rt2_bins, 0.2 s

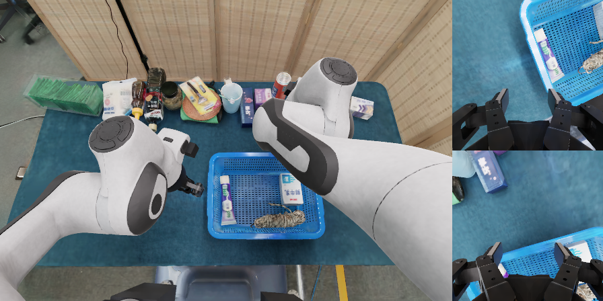R 554 -152 184, 7 14 -99, -30 -94 -15, 68. L 370 95 211, -1 -19 -98, -31 -93 18, 52. Camera 226 -19 850, 38 2 -93, 6 -100 0

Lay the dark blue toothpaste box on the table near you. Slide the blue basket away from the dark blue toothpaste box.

0 143 134 120 129 125 150 51 131 119 121 126 131 150 99
